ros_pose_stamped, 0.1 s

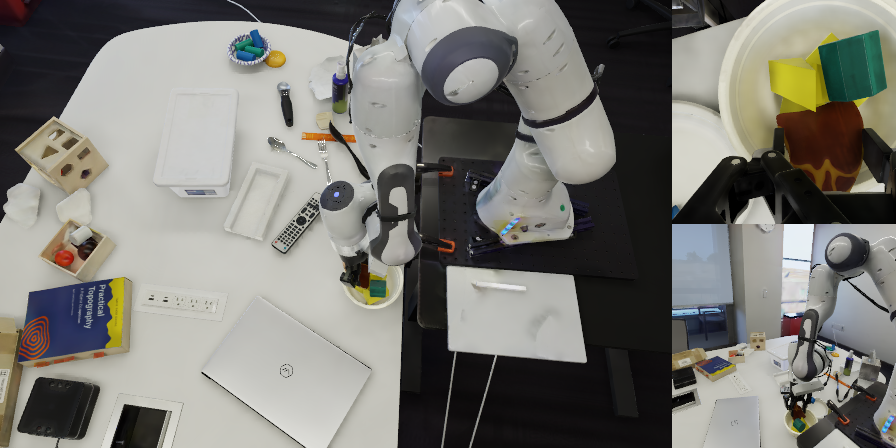R 329 145 66, -20 6 -98, 29 96 0, 58. Camera 357 577 1176, 4 -45 -89, -100 -10 1
pose: {position: {x: 0.3290, y: 0.1452, z: 0.0659}, orientation: {x: -0.144, y: -0.984, z: -0.015, w: 0.104}}
gripper: {position: 0.0581}

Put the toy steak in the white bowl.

pose: {position: {x: 0.3357, y: 0.1462, z: 0.0630}, orientation: {x: -0.149, y: -0.985, z: -0.012, w: 0.090}}
gripper: {position: 0.0718}
